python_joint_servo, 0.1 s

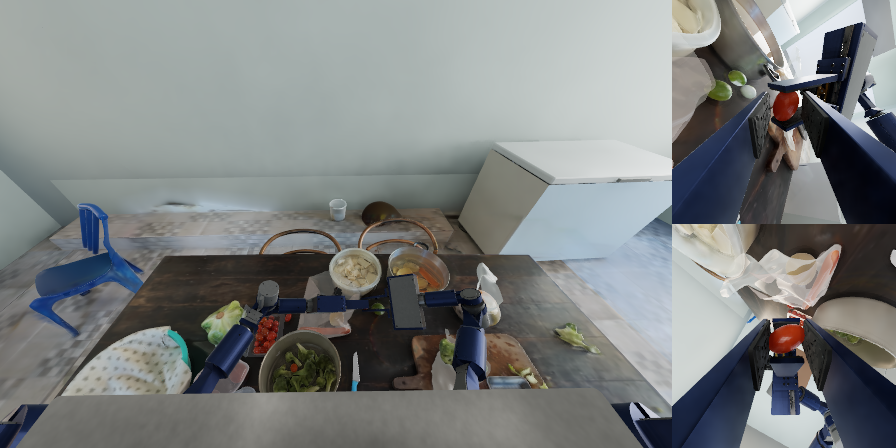R joints -84 109 127 -85 37 101 40, 492 -111 183, 21 84 -50, -90 -3 -44, 28. L joints -99 -115 100 -66 -54 60 29, 490 -95 186, 16 -95 -27, -42 -31 86, 29. Torso joints 692. Base. Camera 115 -2 858, 76 -1 -65, -1 -100 0
right.servo_j([-1.467, 1.903, 2.217, -1.492, 0.654, 1.764, 0.707])
right.gripper.move(0.028)
left.servo_j([-1.736, -2.013, 1.748, -1.145, -0.946, 1.055, 0.504])
left.gripper.move(0.029)
torso.move(0.692)
base.move(0.000, 0.000, 0.000)

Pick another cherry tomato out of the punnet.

right.servo_j([-1.466, 1.903, 2.217, -1.495, 0.656, 1.768, 0.707])
right.gripper.move(0.025)
left.servo_j([-1.728, -2.002, 1.748, -1.180, -0.949, 1.085, 0.492])
left.gripper.move(0.035)
